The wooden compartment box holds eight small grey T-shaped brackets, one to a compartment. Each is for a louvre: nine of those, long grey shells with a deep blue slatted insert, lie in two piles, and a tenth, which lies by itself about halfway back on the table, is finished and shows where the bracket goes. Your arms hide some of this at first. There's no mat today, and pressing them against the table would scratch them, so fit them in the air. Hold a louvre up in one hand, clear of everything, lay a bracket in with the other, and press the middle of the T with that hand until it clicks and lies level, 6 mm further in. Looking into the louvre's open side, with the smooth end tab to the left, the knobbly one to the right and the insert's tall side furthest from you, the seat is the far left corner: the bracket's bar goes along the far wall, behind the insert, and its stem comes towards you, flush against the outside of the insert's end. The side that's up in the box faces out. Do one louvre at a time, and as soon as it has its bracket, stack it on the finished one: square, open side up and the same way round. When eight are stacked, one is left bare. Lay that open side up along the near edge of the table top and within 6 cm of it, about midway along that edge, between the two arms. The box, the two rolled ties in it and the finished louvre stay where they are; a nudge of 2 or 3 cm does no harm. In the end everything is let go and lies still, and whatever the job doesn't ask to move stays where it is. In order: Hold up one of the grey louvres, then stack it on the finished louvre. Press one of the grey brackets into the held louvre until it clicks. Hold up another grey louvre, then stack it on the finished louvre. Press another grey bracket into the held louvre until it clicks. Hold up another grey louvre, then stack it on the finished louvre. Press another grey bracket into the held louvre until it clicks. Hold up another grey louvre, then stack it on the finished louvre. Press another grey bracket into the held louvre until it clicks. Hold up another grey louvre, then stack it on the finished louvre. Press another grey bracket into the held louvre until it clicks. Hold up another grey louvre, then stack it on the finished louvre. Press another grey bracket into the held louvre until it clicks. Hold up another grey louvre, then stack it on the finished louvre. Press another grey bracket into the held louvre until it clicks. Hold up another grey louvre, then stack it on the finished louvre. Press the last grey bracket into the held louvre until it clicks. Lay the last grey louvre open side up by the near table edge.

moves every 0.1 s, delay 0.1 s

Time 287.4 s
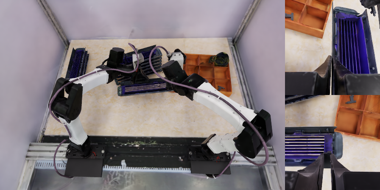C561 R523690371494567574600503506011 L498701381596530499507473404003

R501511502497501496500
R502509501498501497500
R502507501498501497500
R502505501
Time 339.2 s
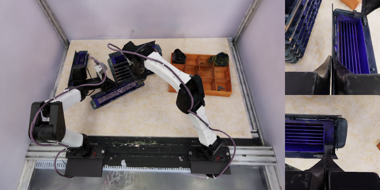C561 R483705380479595524587507548000 L455708381587529540547474416003

R500521499496500496500
R501520499496500496500
R501519498496500496500 L501498498
R501519498496500497500 L501498498
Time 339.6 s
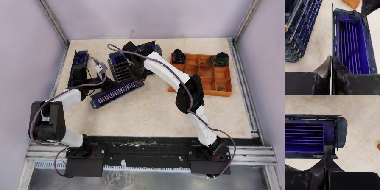C561 R483705380480595524587507548000 L455708381587530540548474416003

R501519498496500497500 L501498499
R501517498497499497500 L501498498
R501516498497499497500 L501498499
R501513497497500497500 L501497499
R501510498498500498500 L501495499
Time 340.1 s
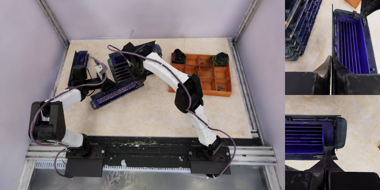C561 R483708380480595522587507548000 L455709381586531540549473417004

R502507498 L502495499
R502504498 L502495499
R502503498 L503494499501502498497
R502503498 L502495499
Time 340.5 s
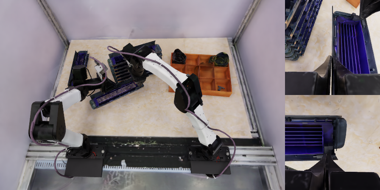C561 R483709380481596521587507548000 L454709381586532541549473417003

R502502498 L502495499
R503501498 L502495499
R502501498 L502495499
R503500499 L502495499
R503500499 L502494499
R503500499 L502494499
R502500498 L502495500
R502500499 L502495500
R502500499 L502495500
R503496499 L502495500
R503493500502500500500 L502495500
R503482501504500501500 L502495500
R503471501506500503500 L502495500
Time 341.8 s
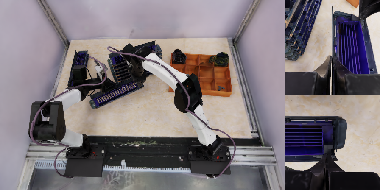C561 R483710380481596521587507548000 L454709381586532540549473417004

R503462502507501504500 L502496500
R503456503508501505500 L501498500
R503456504508501505500
R504457505509501505500 L498505500499499503497
